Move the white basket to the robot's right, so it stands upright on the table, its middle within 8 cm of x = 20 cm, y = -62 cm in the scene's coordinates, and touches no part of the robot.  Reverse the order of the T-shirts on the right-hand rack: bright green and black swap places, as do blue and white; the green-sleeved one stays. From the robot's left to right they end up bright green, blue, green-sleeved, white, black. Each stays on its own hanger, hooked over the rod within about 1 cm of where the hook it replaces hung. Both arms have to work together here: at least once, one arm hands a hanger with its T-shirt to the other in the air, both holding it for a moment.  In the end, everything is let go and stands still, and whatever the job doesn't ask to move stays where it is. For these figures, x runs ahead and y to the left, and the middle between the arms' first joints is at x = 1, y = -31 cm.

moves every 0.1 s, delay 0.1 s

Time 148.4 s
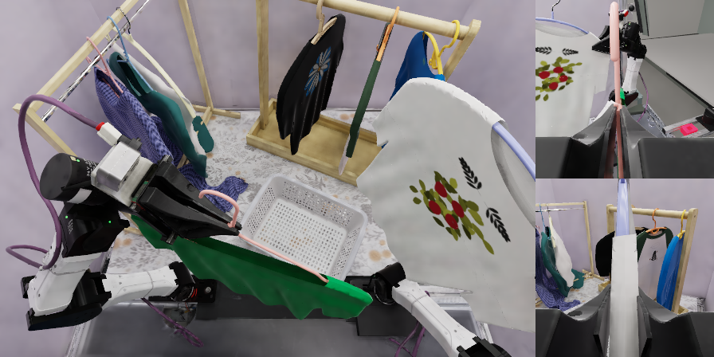C558 R591600275466459585593501538019 L487586286589469467466501406005

R500502499
hold
hold
hold
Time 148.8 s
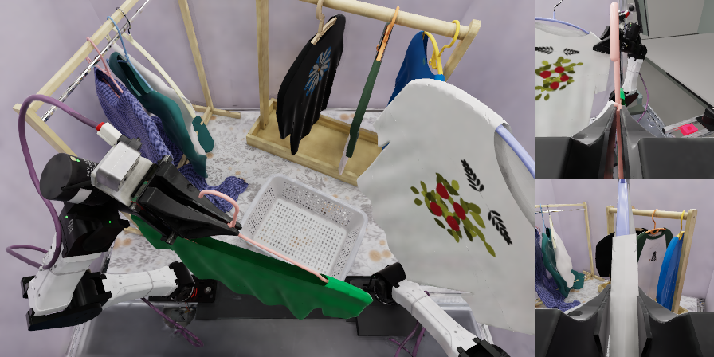C558 R591601274466458584593501538019 L487586286589469467466501406005

hold
R501500504499502499490
R502499508499504499490
R503500518497508498490
R503500527495511498490
R503500538494514498490
R504498543494516500490
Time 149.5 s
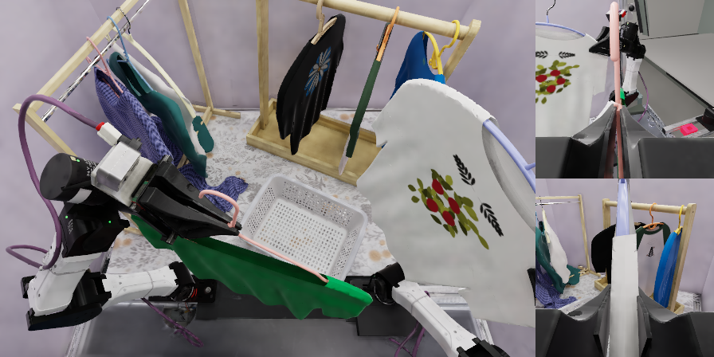C558 R590602279468464588594500534019 L487586286589469467466501406005

R505495532497513501490
R506493530499512501490
R505491530500512502490
R502491536499511501490
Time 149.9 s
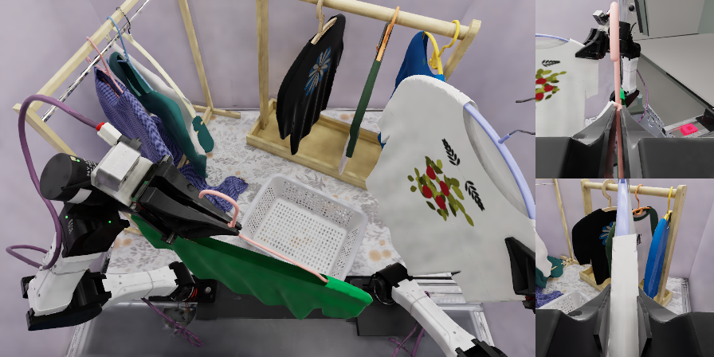C558 R589604291477472593597500524019 L487586286589469467466501406005

R500495541498511501490
R500494542498511501490
R499494547498512501490
R499494548498512502490
